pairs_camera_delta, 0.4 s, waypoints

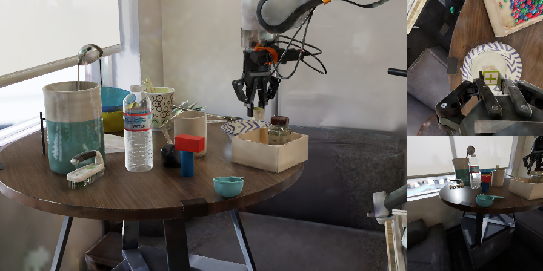R 138 -63 1621, 0 96 27, -90 12 -43, 30. Camera 461, -1 -96 -27

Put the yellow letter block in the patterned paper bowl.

position x=-2 y=+32 z=+10 rotation rx=-0.2 ry=+0.3 rz=-0.1 grip=-29
